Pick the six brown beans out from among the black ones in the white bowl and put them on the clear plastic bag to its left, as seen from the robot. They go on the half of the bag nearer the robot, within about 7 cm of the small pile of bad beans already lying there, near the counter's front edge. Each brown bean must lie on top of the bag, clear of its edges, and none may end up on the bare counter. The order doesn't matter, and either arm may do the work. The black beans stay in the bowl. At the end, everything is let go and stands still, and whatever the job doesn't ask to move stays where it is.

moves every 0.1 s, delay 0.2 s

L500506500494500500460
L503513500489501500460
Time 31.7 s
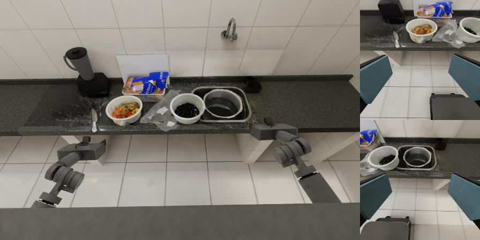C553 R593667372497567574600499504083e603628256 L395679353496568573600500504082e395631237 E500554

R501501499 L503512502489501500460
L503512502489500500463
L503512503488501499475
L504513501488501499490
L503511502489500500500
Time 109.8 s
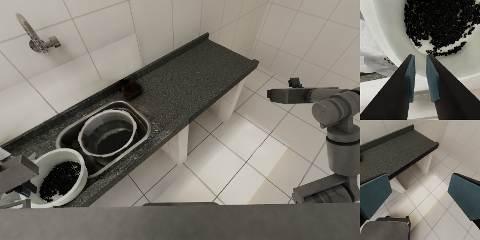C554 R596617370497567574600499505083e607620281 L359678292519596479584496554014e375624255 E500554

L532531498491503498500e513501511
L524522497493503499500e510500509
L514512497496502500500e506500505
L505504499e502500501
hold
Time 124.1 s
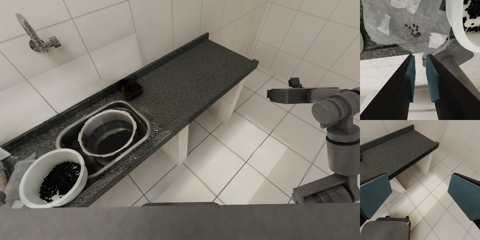C554 R596617370497567574600499505083e607620281 L349666263519595475580500560014e370624237 E500554

done
